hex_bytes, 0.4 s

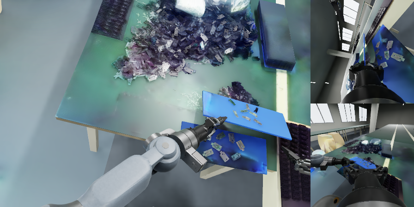R 528 626 200, -28 57 77, 94 -1 35, 103. L 394 775 313, 81 28 52, -9 93 -37, 7. Camera 853, 17 90 41, 98 -19 0

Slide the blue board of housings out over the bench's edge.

8008008008008008000007BE7C784569880F6B3FFF
